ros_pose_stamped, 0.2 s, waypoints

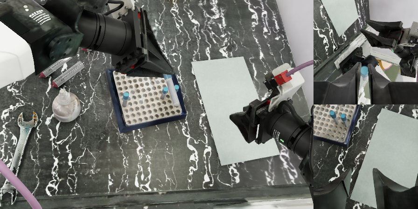R 262 -250 165, 73 46 -51, 53 -85 0, 36. L 293 -60 271, 19 -85 -49, -4 -51 86, 14. Camera 23 15 703, 41 -13 -90, 1 -99 14
right_pose: {position: {x: 0.2624, y: -0.2497, z: 0.1652}, orientation: {x: -0.835, y: -0.240, z: -0.476, w: 0.139}}
right_gripper: {position: 0.0364}
left_pose: {position: {x: 0.2927, y: -0.0601, z: 0.2706}, orientation: {x: 0.863, y: 0.028, z: 0.093, w: 0.495}}
left_gripper: {position: 0.0138}

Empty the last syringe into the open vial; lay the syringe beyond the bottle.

right_pose: {position: {x: 0.2624, y: -0.2495, z: 0.1652}, orientation: {x: -0.834, y: -0.240, z: -0.476, w: 0.140}}
left_pose: {position: {x: 0.3614, y: -0.0472, z: 0.2728}, orientation: {x: 0.831, y: -0.052, z: 0.380, w: 0.403}}
left_gripper: {position: 0.0000}
